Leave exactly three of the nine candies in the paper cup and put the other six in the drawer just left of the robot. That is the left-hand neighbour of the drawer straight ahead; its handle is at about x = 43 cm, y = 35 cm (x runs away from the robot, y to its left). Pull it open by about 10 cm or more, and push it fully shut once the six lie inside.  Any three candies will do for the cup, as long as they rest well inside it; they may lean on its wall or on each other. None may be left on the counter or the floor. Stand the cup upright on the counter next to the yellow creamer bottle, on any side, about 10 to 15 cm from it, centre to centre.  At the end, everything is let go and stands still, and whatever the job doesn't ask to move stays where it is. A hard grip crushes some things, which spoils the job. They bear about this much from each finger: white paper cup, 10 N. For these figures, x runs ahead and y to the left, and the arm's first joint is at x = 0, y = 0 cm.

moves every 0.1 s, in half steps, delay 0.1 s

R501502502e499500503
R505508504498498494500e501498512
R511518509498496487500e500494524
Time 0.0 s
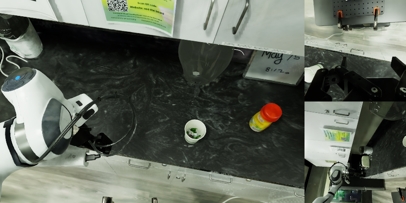C564 R456676293523595480403524504088e470588193

R518530519497492475500e498490543
R522540528497488468500e496488561
R523552540499484460500e494486579
R518560551500478454500e490488594
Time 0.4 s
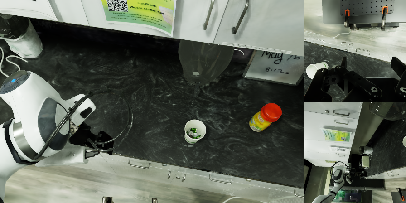C564 R459680294534592480406535498088e470587197

R513566561502474450500e486490610
R501572572503468449500e480496621
R488576581506460449500e474502630
R469584589510454452500e466510638
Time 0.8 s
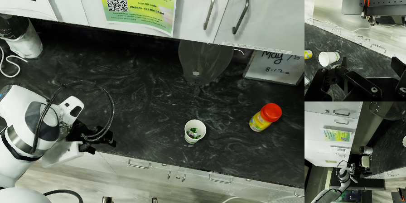C564 R462689302558580488419557485088e468586211

R447590595512448455500e458520643
R424600597516442460500e451530646
R399612592515436465500e442542645
R377626583515432473500e436554642
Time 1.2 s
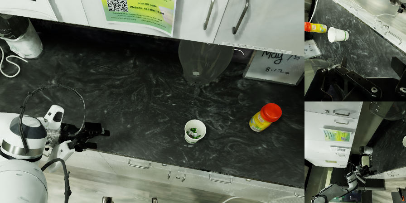C564 R456702314576564512442575469088e463588228

R355638569514430481500e430564638
R339648548512428489500e426574629
R326656526510428498500e426582617
R319660502506430505500e425586606
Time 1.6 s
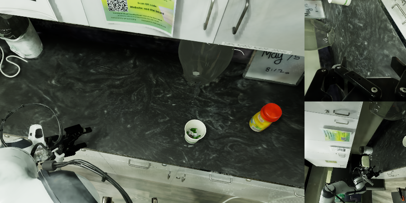C564 R436722322571553546465583456088e454596246

R317660478502432510500e426590593
R321656456500436514500e428592582
R329648439496440519500e431592570
R344640426494446519500e438588558
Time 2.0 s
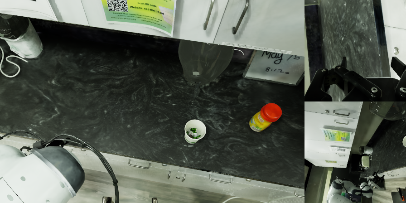C564 R411744317547555569481583448088e443607258

R361626419492454520500e444582546
R379608421489460520500e453574537
R399590429491468518500e462562529
R422568444491476516500e472550522
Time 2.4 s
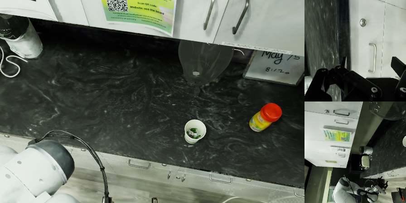C564 R391762304524561576488579440088e435618265

R446544464494486512500e481534515
R466526482496492508500e491520508
R478510496497496507500
R484504501
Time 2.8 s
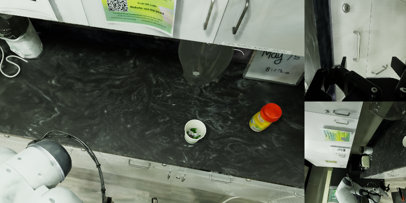C564 R384769298515564576491577437088e432623267

R488502504
R490502502
R490502502
R492502503
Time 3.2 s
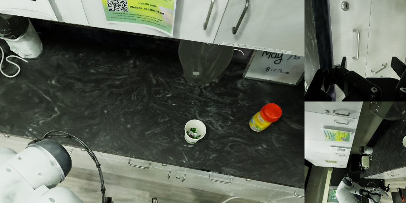C564 R383769298514564575490577437088e432624267

R495502503
hold
hold
hold
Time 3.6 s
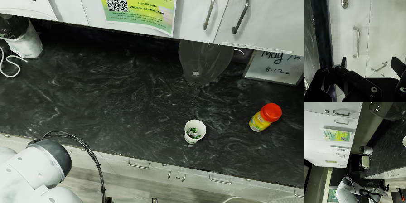C564 R382770298513565575489576436088e432624267

hold
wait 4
R504514524502500499460
R508530550502500499460
R511542565500502500460
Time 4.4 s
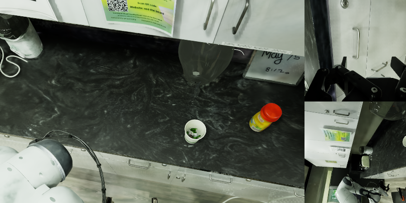C564 R383770299513564576489577437082e432625268

R514552576499502498460
R511556575499502498463
R507550566499500498472
R503546557498498497482
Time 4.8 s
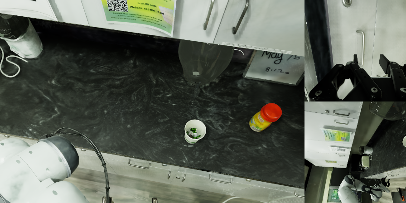C564 R385776310513564576487577437044e433629272

R500538546498498497491
R500532539
R498526533
R498518521
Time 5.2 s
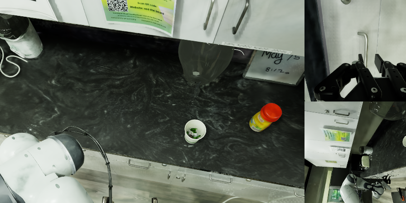C564 R386782317513564575487577437030e433634275

R497514517
R496512515
R499512516
R500514517
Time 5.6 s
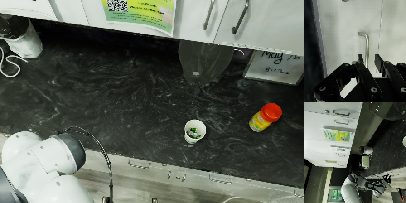C564 R386784320513564575487577437030e434637276

R500516517
R500514517
R499510513
R498506508
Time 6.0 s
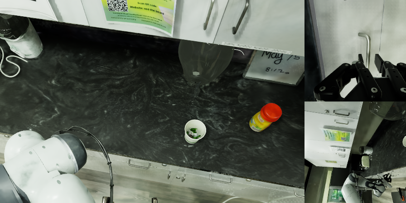C564 R387786322513564575487577437030e434638277

R498504504
hold
hold
R498500501501498497470
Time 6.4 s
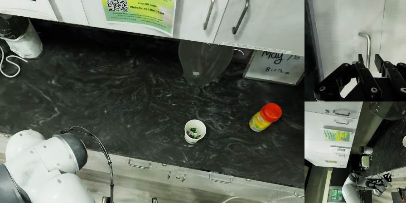C564 R387786323513564575488576437030e434639278

R500500500499498498470
R497500485500500500472
R495500472500500500482
R490500444500500500491
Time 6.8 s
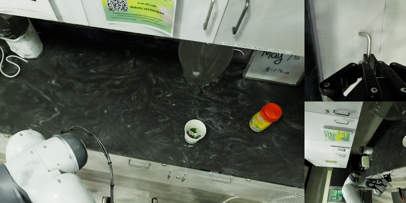C564 R386786323513564575489576436009e434639278

R486500413500500500492
R484500404500500500492
R480500383500500500492
R477500372
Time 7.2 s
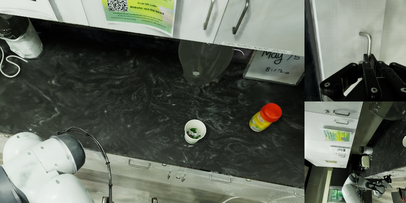C564 R386786318514564576490577437009e432639276

R478500367
R482500393
R482500393
R483500398
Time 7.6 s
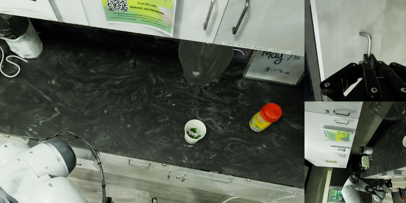C564 R383786305514564576490577437009e427639273

R483500398
R484500404
R486500410
R487500421
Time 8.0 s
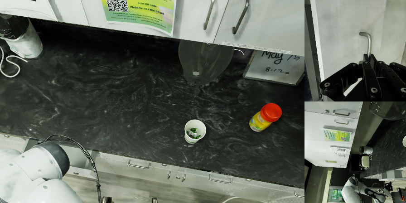C564 R381786295514564576490577437009e424639270

R489500432
R491500441
R491500445
R492500450
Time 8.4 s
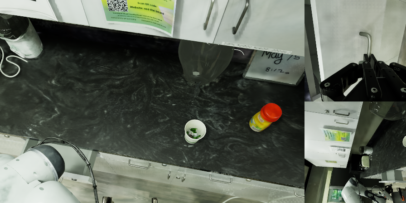C564 R380786288513564576490577437009e422639269

R492500450
R492500450
R492500450
R494500456
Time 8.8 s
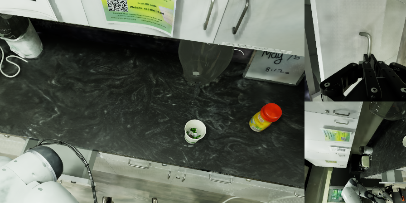C564 R380786286513564576490577437009e421640268

R494500460
R496500466
R496500469
R496500473
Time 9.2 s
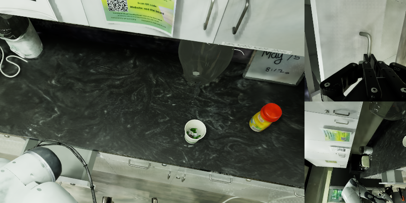C564 R379786283513564576490577437009e420640267

R498500480
R499500488
hold
R502500506
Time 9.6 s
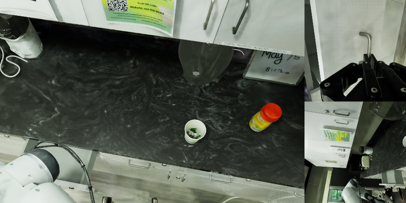C564 R379786279513564575490577436009e419640266

R503500508
R504500509
R504500509
R503500508
R503500508
R503500508
R503500508
R503500508
R503500508500500500522
R503500508500500500522
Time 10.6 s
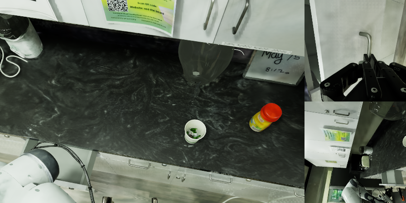C564 R379786279513564575490577436009e419640266

R503500508500500500521
R501500504500500500513
hold
R494498499
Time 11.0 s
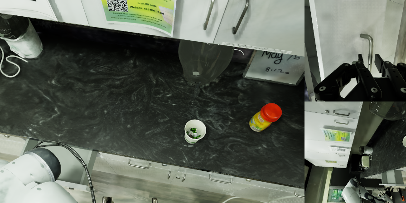C564 R380787280514565575489576436031e420640267

R494498499
R496498501
R497498499
R497498499
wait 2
R496474481
R495452462498500497500
R502420454494504492500
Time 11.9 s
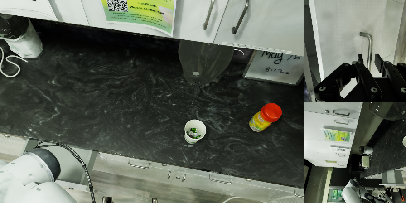C564 R379786279513565575489576436031e420640266

R514390456491506484500
R530358477488508476500
R545338495484510470500
R561324511480512465540
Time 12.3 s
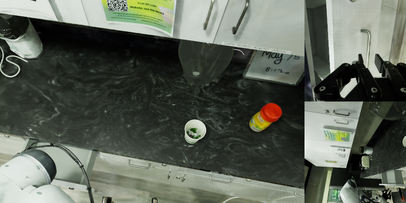C564 R377775273519568570491573432031e422632264

R556366514486510473540
R560366517483510473540
R567362512480510468535
R570346510477512463526
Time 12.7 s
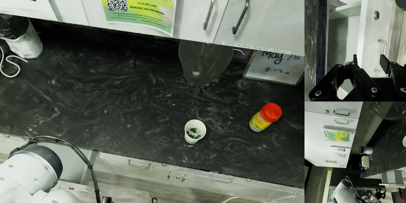C564 R381756275533571562496567426055e432617261

R556374510485508471517
R543414509492504481508
R534454500498500487500
R533478494499500491500
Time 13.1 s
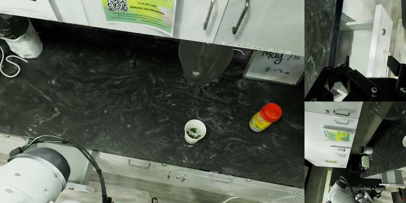C564 R385740277543572555500561420077e440608257

R530486494499500491500
R528484495500502493500
R522484500
R513486501
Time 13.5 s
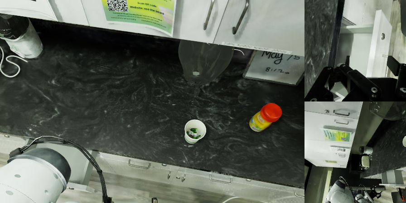C564 R388740276545571554501560420076e441607257

R507490503
R501494502
hold
hold
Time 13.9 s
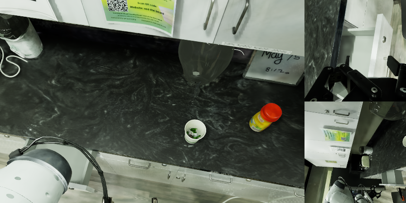C564 R389738276546570554502560420076e442606256

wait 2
R505502511499500498500e501504504
R525504543499502491500e507506514
R558506591496506481500e518512529
R599510643494510470500e532518546
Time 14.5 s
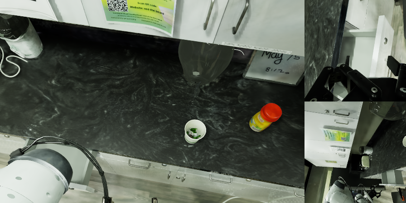C564 R392737278548569554503560420076e443606256

R644512687490514461500e547526560
R690514714484516453500e560534573
R644516655486512466500e547530560
R675518651478516462500e553538566
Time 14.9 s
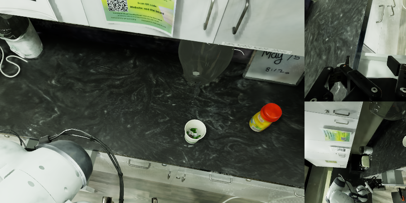C564 R415736304565560547509556417076e450607262

R715514645473518453500e561544567
R777508651464522445500e576550571
R713516610470518460500e561544560
R735518590465522461500e573548559
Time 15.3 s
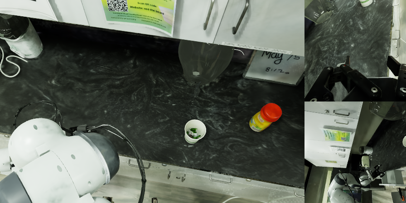C564 R449734325582547532511542410076e460610269

R751508567460524460500e575550555
R784498551454528454500e583550550
R708506536466520468500e563544542
R699508517465522473500e564544536
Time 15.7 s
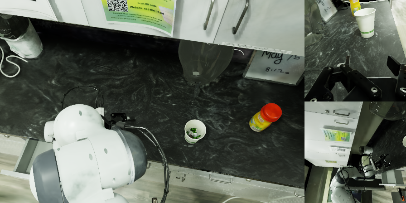C564 R489732334594532511504521402076e472613274

R676504505466518475500e556542532
R661498498467516477500e548538527
R624504499476512483500e539536524
R571514504485506489500e522532521
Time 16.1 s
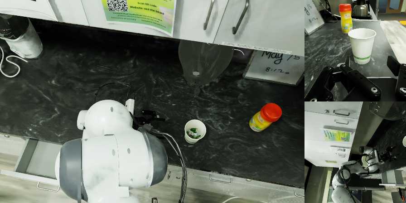C564 R517729333598521495494504400076e481616276

R527518511493500493500
R501520516497496495500
R495518518
R495518518
